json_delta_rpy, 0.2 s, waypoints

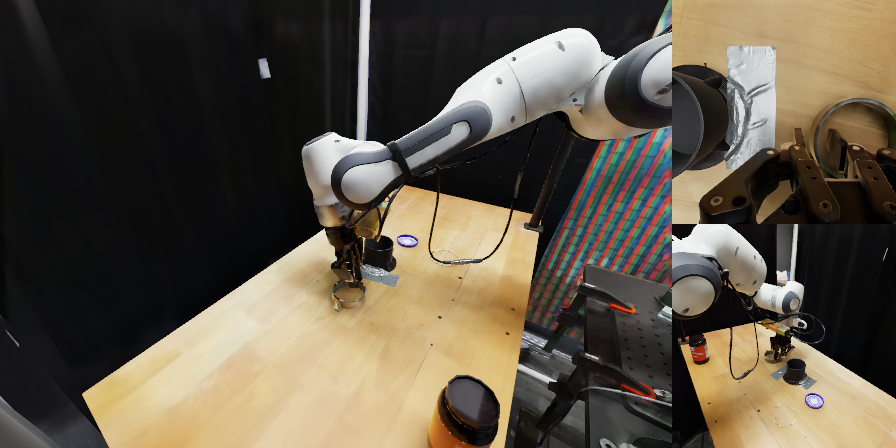R 656 233 23, -26 -6 -96, -26 97 0, 25. Camera 359 656 478, 56 -66 -50, -77 -64 -1

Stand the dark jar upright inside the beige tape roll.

{"arm": {"position": {"x": -1.2, "y": 0.5, "z": 12.4}, "rotation": {"roll": 0.0, "pitch": 0.0, "yaw": -0.5}}}
